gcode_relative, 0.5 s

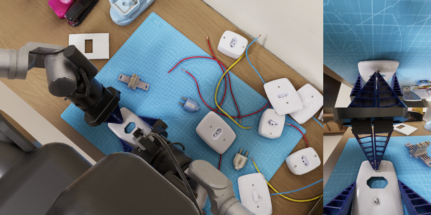R 197 139 11, 0 90 -45, 100 0 0, 84. L 194 178 24, 3 -50 -87, 100 6 0, 5. Camera 152 -17 1127, 14 11 -98, 64 -77 0

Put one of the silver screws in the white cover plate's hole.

T1 G91 G1 X0.1 Y0.3 Z0.5 A0.0 B0.1 C-0.1 S68.5
T2 G91 G1 X0.1 Y4.3 Z23.2 A-0.1 B0.0 C0.0 S0.0
